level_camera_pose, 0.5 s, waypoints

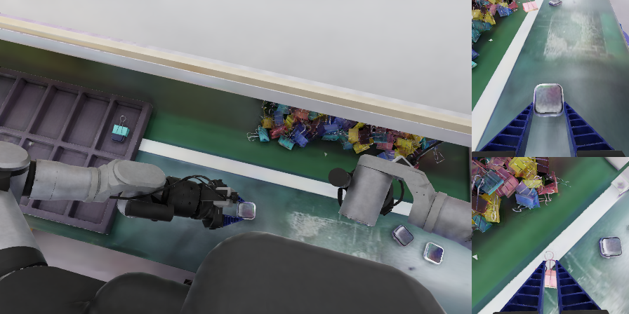R 361 805 170, 46 86 21, 55 -10 -83, 17. L 14 830 128, 81 58 -7, -8 0 -100, 45. Camera 876, 0 95 32, 100 0 0
R590701292546586521555490417017 L504708282581558493492500400045

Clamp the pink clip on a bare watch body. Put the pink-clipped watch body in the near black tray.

R560702276536593505530493405000 L510708278581558493492500400000
